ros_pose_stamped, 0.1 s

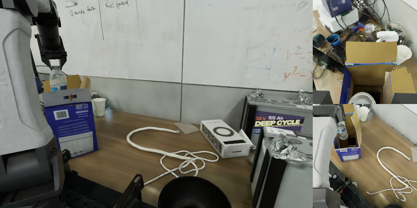R 308 379 357, 38 70 -61, 87 -50 -3, 26. Camera -77 -262 419, 84 42 -34, 44 -90 -2
pose: {position: {x: 0.3079, y: 0.3786, z: 0.3573}, orientation: {x: -0.780, y: -0.444, z: -0.376, w: 0.232}}
gripper: {position: 0.0260}

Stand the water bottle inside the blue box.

pose: {position: {x: 0.3190, y: 0.4076, z: 0.3145}, orientation: {x: -0.748, y: -0.475, z: -0.389, w: 0.252}}
gripper: {position: 0.0000}
